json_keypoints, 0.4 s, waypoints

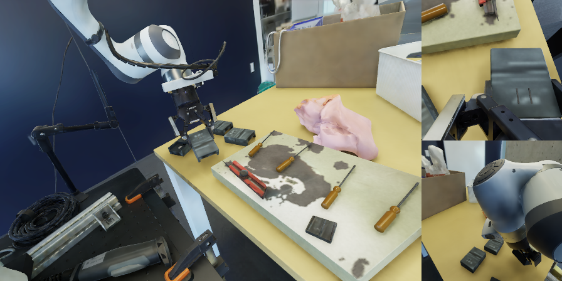R 512 132 78, -12 -48 -87, -98 21 2, 66. Camera 294 -361 377, 39 78 -49, 81 -55 -22
{"arm": {"points": [526.5, 189.2, 182.7, 553.9, 122.8, 77.3, 469.5, 141.2, 79.2]}}

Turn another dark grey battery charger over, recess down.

{"arm": {"points": [538.0, 234.9, 135.9, 534.0, 141.4, 57.2, 489.6, 154.8, 57.3]}}
